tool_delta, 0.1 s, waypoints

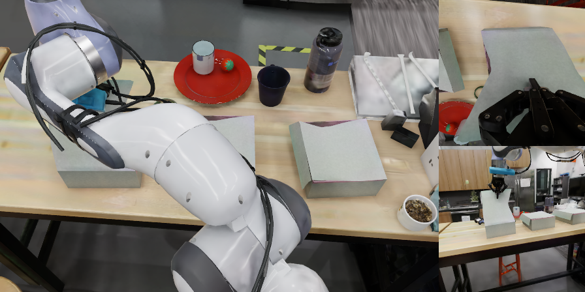R -305 684 600, -12 98 14, -99 -12 3, 0. Camera 941, 0 81 58, 100 0 0

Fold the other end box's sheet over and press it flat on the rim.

R475502529498498496500
